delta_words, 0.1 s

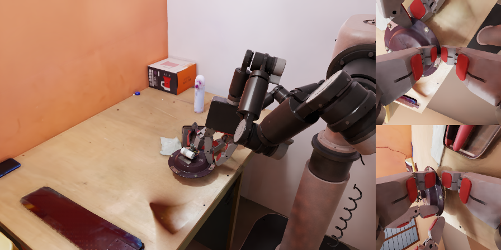R 49 710 922, -80 50 -33, 47 86 19, 9. L 114 696 836, -18 98 0, 96 18 -21, 19. Camera 752, 1 54 84, 100 -1 0

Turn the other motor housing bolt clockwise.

R right 0 close 1 L down 2 away 1 tipaway 0 close 11
